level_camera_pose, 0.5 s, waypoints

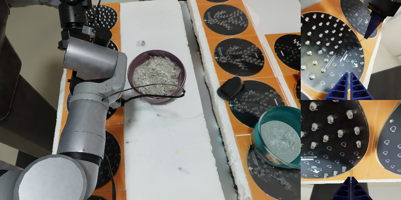R -231 603 255, -36 93 -3, 8 0 -100, 4. L -240 583 398, 15 44 -89, -64 -64 -43, 6. Camera 643, 0 89 45, 100 0 0
R442651314464593497508500400004 L440646349515544411436436457006

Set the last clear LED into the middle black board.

R442652313464593497507500400000
